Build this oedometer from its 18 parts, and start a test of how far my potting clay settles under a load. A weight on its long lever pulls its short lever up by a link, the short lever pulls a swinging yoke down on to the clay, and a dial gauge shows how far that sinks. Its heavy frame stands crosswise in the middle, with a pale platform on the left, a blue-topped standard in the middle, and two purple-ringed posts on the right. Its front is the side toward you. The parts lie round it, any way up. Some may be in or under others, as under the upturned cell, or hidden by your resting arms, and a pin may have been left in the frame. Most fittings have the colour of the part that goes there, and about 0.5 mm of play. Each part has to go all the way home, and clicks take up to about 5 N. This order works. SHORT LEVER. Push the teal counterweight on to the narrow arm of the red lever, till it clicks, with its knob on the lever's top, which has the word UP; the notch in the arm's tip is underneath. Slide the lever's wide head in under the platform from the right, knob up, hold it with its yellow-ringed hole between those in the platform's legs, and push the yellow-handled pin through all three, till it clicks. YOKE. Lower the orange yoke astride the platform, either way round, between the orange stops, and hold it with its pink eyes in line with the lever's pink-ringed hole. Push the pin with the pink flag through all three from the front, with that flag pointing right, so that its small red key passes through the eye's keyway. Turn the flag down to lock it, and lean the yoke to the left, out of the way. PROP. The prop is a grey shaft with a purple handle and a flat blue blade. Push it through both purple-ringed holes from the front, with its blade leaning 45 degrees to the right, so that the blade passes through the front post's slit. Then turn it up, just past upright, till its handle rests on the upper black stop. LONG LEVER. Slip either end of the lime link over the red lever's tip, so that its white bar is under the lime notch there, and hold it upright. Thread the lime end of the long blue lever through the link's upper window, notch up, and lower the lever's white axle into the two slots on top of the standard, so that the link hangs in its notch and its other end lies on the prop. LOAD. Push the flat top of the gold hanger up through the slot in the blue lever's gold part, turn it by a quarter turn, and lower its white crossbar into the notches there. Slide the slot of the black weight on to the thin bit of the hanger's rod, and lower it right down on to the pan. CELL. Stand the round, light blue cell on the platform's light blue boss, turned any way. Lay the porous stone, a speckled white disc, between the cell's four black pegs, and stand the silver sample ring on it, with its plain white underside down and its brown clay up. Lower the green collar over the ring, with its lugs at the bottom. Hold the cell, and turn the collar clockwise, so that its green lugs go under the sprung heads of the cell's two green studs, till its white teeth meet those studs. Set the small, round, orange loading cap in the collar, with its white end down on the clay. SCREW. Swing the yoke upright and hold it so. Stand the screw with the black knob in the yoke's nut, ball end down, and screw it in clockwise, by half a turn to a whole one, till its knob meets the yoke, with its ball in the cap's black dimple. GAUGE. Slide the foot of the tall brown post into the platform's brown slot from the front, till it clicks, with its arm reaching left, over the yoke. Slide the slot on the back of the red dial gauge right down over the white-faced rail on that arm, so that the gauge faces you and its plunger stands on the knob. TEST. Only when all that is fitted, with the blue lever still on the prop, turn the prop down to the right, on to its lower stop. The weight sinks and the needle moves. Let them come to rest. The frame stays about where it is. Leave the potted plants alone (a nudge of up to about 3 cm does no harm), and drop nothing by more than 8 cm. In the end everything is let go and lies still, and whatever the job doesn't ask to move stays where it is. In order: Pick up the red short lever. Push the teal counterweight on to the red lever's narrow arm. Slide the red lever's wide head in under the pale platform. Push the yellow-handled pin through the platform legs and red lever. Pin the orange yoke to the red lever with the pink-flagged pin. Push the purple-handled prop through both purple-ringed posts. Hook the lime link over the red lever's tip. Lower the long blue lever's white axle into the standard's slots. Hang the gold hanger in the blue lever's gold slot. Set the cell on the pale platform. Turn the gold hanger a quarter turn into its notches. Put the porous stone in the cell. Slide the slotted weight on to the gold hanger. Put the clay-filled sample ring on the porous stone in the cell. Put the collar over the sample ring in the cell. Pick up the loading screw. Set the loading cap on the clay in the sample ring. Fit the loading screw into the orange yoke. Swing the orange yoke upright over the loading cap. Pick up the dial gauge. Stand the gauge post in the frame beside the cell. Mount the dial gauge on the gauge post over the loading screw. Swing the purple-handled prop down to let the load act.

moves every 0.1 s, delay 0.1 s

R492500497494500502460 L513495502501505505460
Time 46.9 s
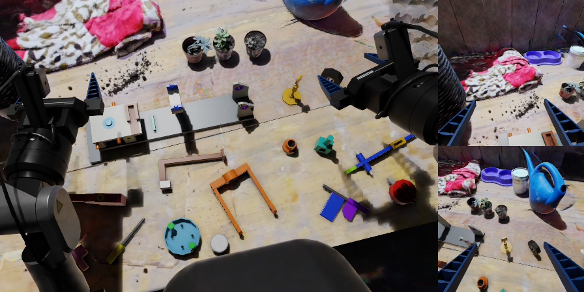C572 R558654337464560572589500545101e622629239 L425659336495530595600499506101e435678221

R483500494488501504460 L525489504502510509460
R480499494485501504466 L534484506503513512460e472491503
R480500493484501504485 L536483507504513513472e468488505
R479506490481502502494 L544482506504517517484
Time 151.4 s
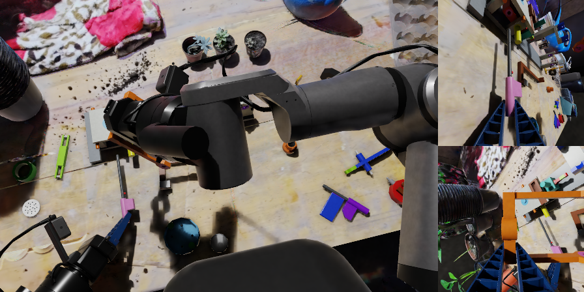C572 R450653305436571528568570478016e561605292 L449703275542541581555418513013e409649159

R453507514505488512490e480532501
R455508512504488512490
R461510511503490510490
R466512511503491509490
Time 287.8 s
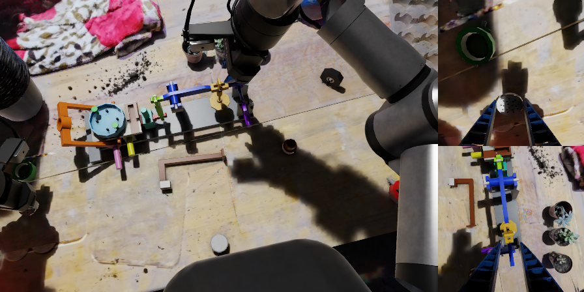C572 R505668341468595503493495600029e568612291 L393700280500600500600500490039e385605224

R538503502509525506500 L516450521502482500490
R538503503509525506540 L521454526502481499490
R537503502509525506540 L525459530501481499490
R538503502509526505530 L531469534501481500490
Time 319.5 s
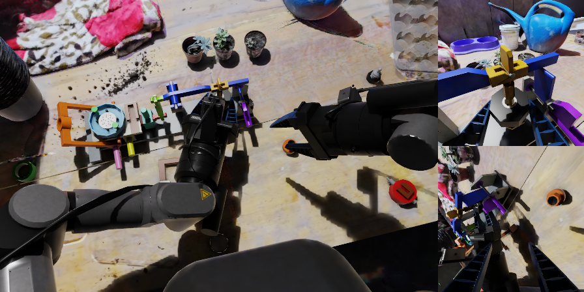C572 R529677310441577524559561447055e617598254 L499695342520525595598501479052e429641262

L499496501
L499496501
L499496502
L499496502
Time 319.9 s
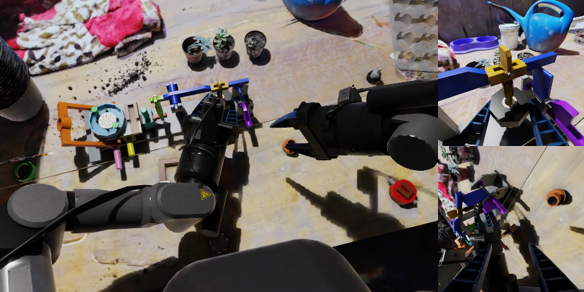C572 R529677310441577524559561447055e617598254 L500695341521525595598501479052e429641262

L499496502
L500497502
L500497501
L500498501
hold
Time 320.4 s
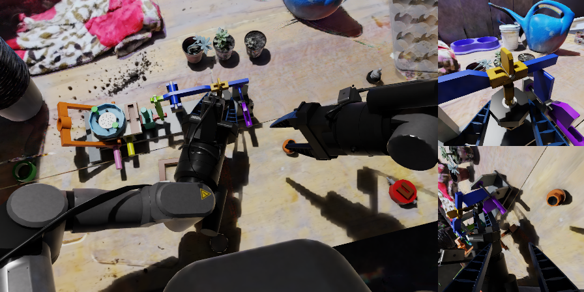C572 R529677310441577524559561447055e617598254 L499694341520525595598501479052e429641262

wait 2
L500502500499500500490
L500503500498501500490
L500505500
L499504500
L500505499
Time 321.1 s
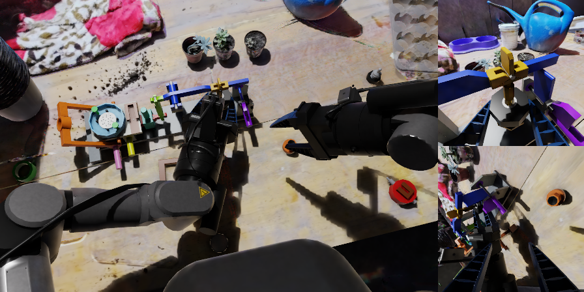C572 R529677310441577524559561447055e617598254 L499694342521526594598501478052e429640262

L500507498
L501506498
L501505498
L501505498
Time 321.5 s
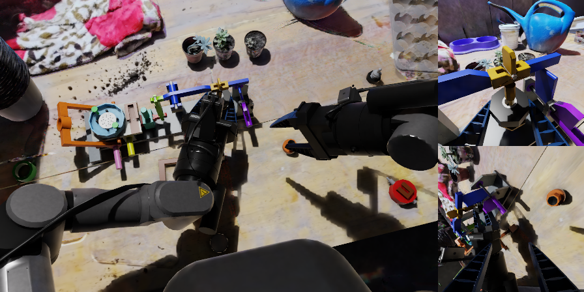C572 R529677310441577524559561447055e617598254 L499695342521525594598501478052e429641262

L500505498
L500505498
L500500500500500500490
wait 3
L500498500
L500496500
L500496500
L499497501
L499497501
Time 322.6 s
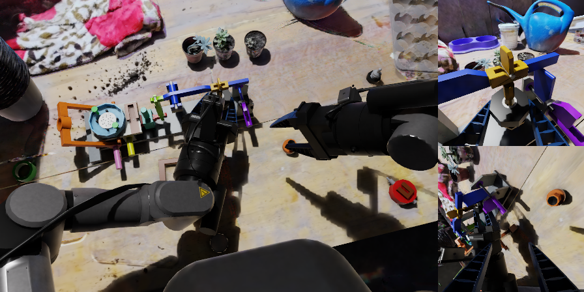C572 R529677310441577524559561447055e617598254 L499695342521526594598501478052e429640262

L499497501
L499497501
L500497502
L500498501
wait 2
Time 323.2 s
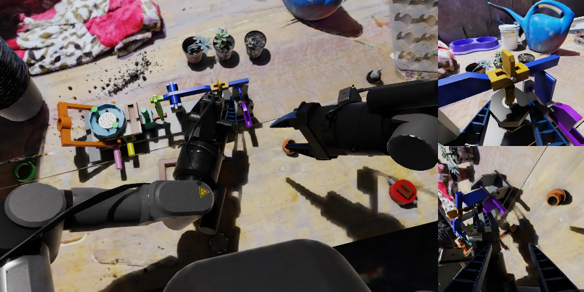C572 R529677310441577524559561447055e617598254 L499694342521525594598501478052e429640262

hold
L500501499
L501503499
L501505498499500500490
L501506497
L502506497
L502507498499500499490
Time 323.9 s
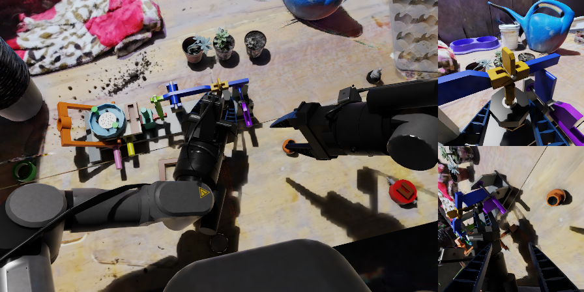C572 R529677310441577524559561447055e617598254 L499695342521525594598501478052e429641262

L501505499
L500505498
L501505498
L501505498
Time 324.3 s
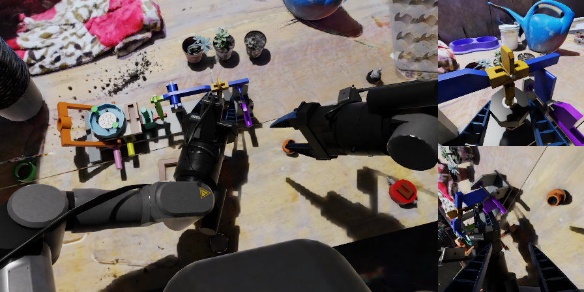C572 R529677310441577524559561447055e617598254 L500695342521525595598500478052e429641262

L501505498
L501505497
L500500500500500500490
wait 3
L500498500
L500496500
L500496500
L500496501
L500496501
L500496501
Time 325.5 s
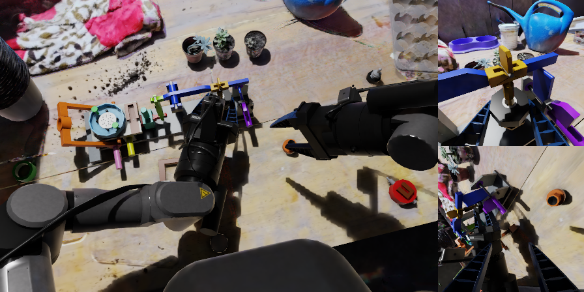C572 R529677310441577524559561447055e617598254 L500695341521526594598500478052e429641262

L499496502
L499497502
hold
hold
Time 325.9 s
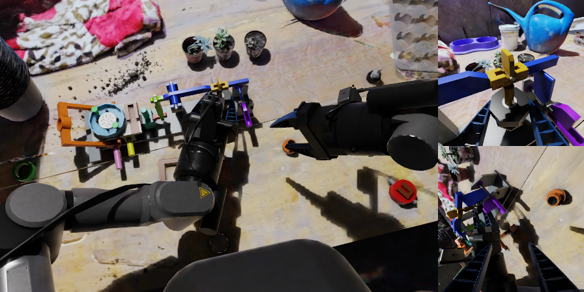C572 R529677310441577524559561447055e617598254 L499694342521525594598500478052e429641262

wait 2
L500501499
L500503499
L499505498499500500490
L498507497
L499507497
L499507498
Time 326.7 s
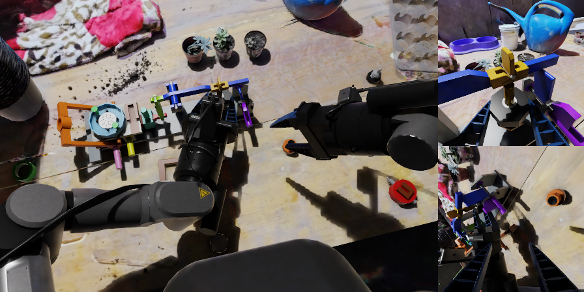C572 R529677310441577524559561447055e617598254 L499695342521525594598500478052e429641262

L499505499
L500504499
L501503499
L501503499
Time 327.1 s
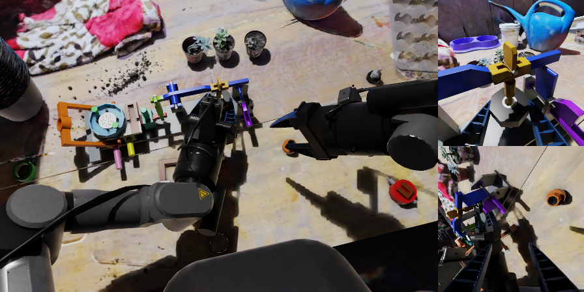C572 R529677310441577524559561447055e617598254 L499696342521525594598500478052e429641261

L501502498
L501502498
L501502499
hold
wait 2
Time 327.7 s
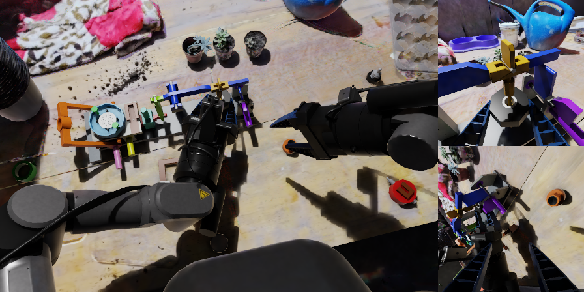C572 R529677310441577524559561447055e617598254 L499696341521526594598500478052e429641261

hold
L499501500499500500514
L500501500499500500509
L499500500499500500507
hold
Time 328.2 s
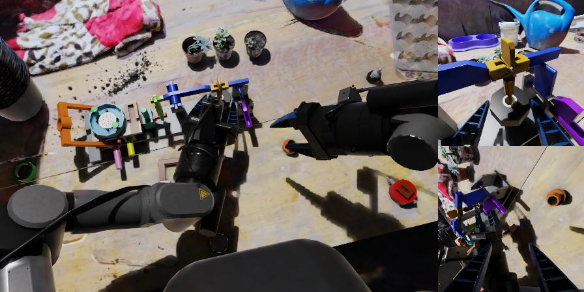C572 R529677310441577524559561447055e617598254 L499696341521526594598500478061e429641261

hold
hold
L498496488
L495492475501500500500
L494493469498500501500
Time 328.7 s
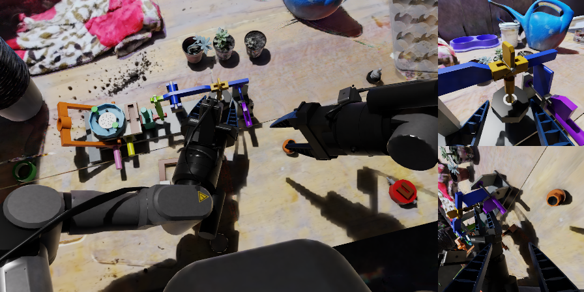C572 R529677310441577524559561447055e617598254 L499694338521526594598500478061e427640261

L493495468495500501500
L496494475485500503500
L499495481477499505500
L503488487477499504500e498466510
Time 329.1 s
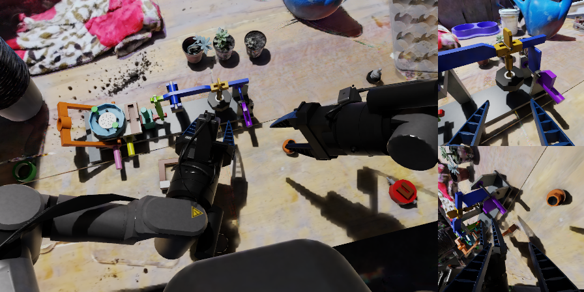C572 R529677310441577524559561447055e617598254 L496694326519542589598501479061e423635261

L503490487477500504500e501468509
L502491486476500504500
L503490485476499505500
L504490481476499505500
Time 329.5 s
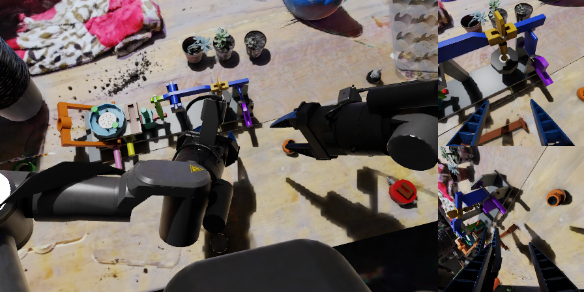C572 R529677310441577524559561447055e617598254 L497692319514573567598500479061e424622265

L506491475475499505500
L508493464475499505500
L510495456476499505500
L510499448477499505500
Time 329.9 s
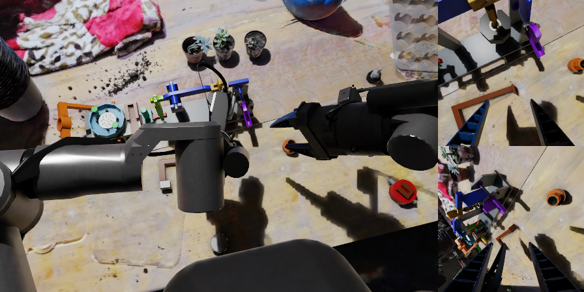C572 R529677310441577524559561447055e617598254 L499690305507593536598499481061e430613268

L510502445479499504500
L506506447481500504500
L501509451482500504500
L498512457483499504500
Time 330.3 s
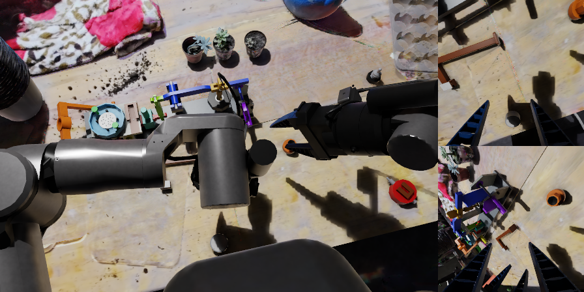C572 R529677310441577524559561447055e617598254 L502691283502600507598500482061e436613270

L497512462484499503500
L495512470487499503500
L494512475489500503500
L494511476489500503500
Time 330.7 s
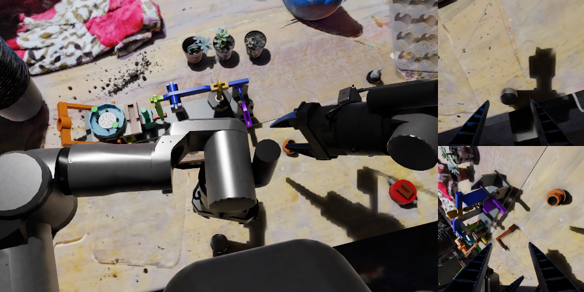C572 R529677310441577524559561447055e617598254 L501695269498599486598500482061e438618270

L494511476489499502500
L496507485494499501500
L498503494
hold
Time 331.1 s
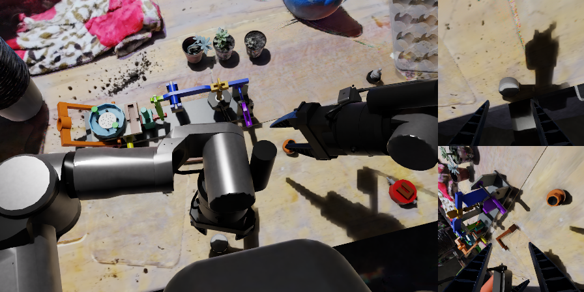C572 R529677310441577524559561447055e617598254 L499698262496597476599500483061e438622270

hold
hold
L498511497
L498518496499501501500
L498519495
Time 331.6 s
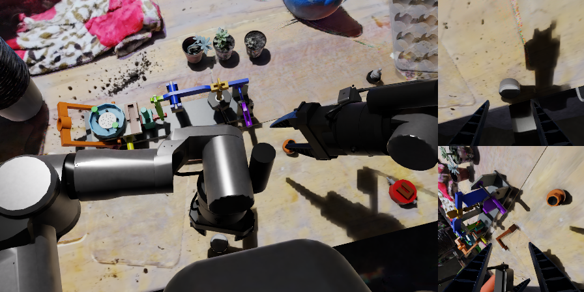C572 R529677310441577524559561447055e617598254 L498701261496597475599500483061e438623269

L500511498
L500509498
L501509499
L500509498
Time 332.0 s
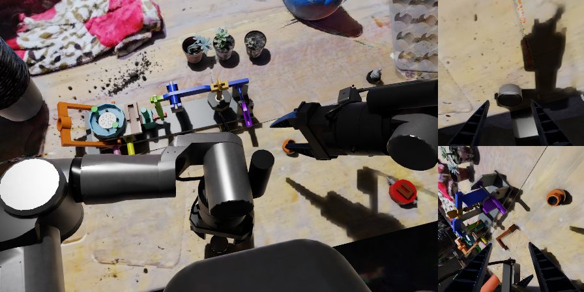C572 R529677310441577524559561447055e617598254 L498705260495597475598501482061e439626269

L500508498
L500508498
L500506499
L500506499
